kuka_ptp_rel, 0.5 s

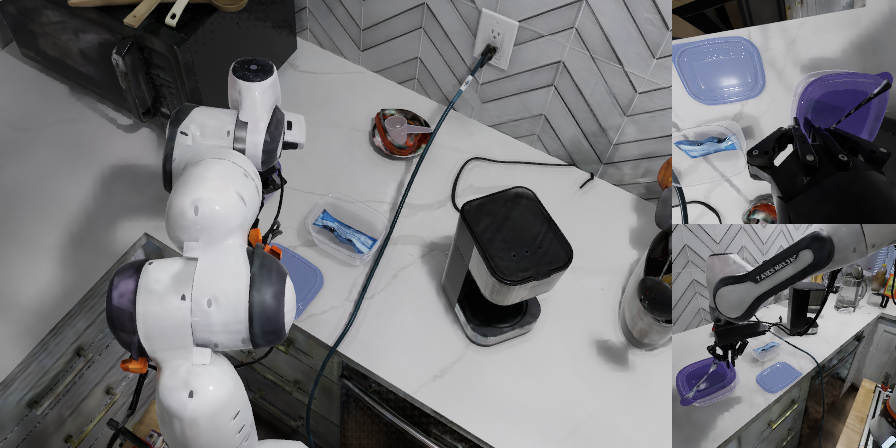R joints 34 8 -10 -114 6 126 39, 537 263 69, -1 7 -100, 31 95 6, 16. Camera -156 -248 1237, 49 24 -84, 44 -90 0

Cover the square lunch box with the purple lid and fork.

PTP_REL {A1 -0.07, A2 0.70, A3 0.11, A4 -0.79, A5 0.22, A6 1.49, A7 -0.18}
GRIP(0.0)
